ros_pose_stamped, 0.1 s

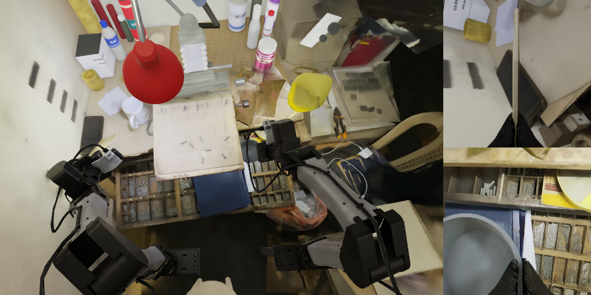R 364 -106 98, 49 25 -83, 22 -96 -16, 6. L 353 467 123, 86 19 -48, -36 -44 -82, 3. Camera 50 51 842, 40 -2 -92, -4 -100 0
right_pose: {position: {x: 0.3643, y: -0.1055, z: 0.0975}, orientation: {x: -0.953, y: -0.087, z: -0.269, w: 0.107}}
right_gripper: {position: 0.0057}
left_pose: {position: {x: 0.3529, y: 0.4668, z: 0.1228}, orientation: {x: -0.755, y: 0.411, z: -0.386, w: 0.335}}
left_gripper: {position: 0.0027}

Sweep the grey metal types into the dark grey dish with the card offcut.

right_pose: {position: {x: 0.3671, y: -0.0970, z: 0.0889}, orientation: {x: -0.954, y: -0.097, z: -0.259, w: 0.120}}
right_gripper: {position: 0.0000}
left_pose: {position: {x: 0.3380, y: 0.4395, z: 0.1429}, orientation: {x: -0.813, y: 0.325, z: -0.421, w: 0.238}}
left_gripper: {position: 0.0000}
